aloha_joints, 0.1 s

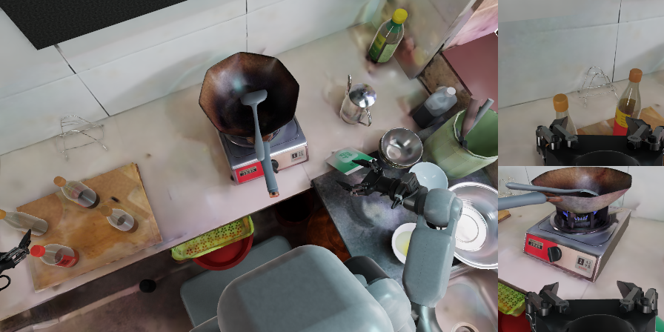R joints 83 -73 -87 115 4 -28 -79, 293 -445 206, 73 33 -59, 40 -92 -2, 89. L joints 78 -15 -45 -82 -55 19 38, 539 508 284, 78 -37 -50, -42 -91 1, 89. Camera 93 -4 1312, 30 -15 -94, -45 -90 0
[1.362, -0.267, -0.788, -1.438, -0.957, 0.331, 0.667, 1.00, 1.441, -1.282, -1.512, 2.009, 0.074, -0.494, -1.382, 1.00]

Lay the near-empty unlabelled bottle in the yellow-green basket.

[1.125, -0.238, -0.511, -1.270, -0.948, 0.242, 0.751, 1.00, 1.441, -1.282, -1.512, 2.009, 0.074, -0.494, -1.382, 1.00]
